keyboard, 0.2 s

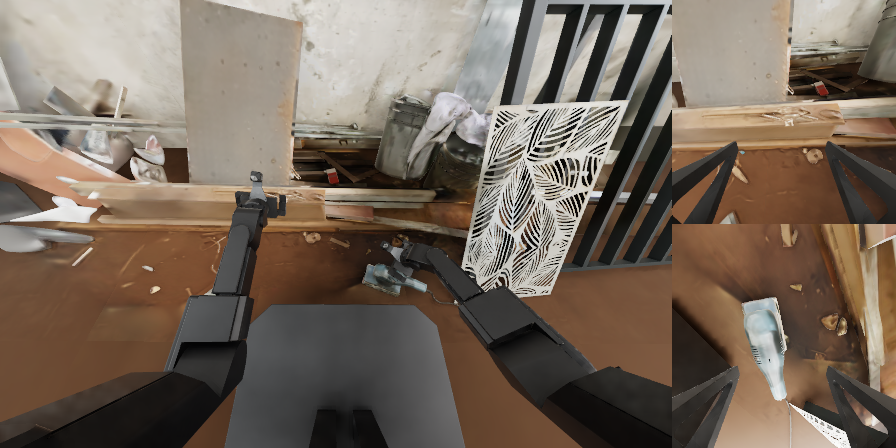R 245 714 239, -6 98 21, 52 -15 84, 99. L -233 505 398, -7 53 85, 99 13 0, 99. Base. Camera 941, 0 87 50, 100 0 0

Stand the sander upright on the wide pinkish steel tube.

R> a1 f14 s8 k3 q3 l2 x1
